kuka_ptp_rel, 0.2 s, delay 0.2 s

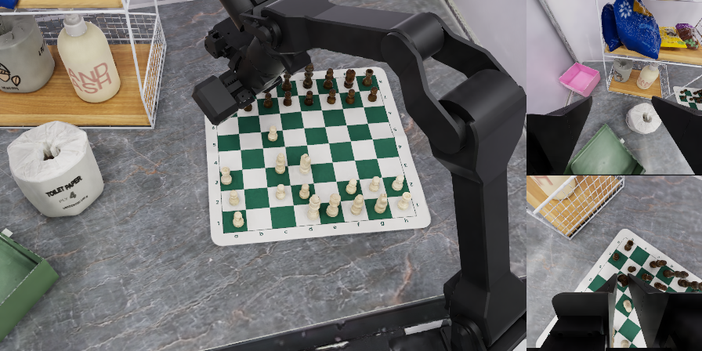R joints 26 117 89 -36 -2 -3, 440 -85 75, 38 22 -90, 50 -87 -1, 12. L joints 0 70 74 -44 0 0, 354 306 293, 77 0 -64, 0 -100 0, 86. Camera -125 3 712, 53 -12 -84, -21 -98 1

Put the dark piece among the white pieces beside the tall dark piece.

R: PTP_REL {A1 -1.02, A2 3.82, A3 5.44, A4 -1.50, A5 1.72, A6 3.52}
R: GRIP(0.0)
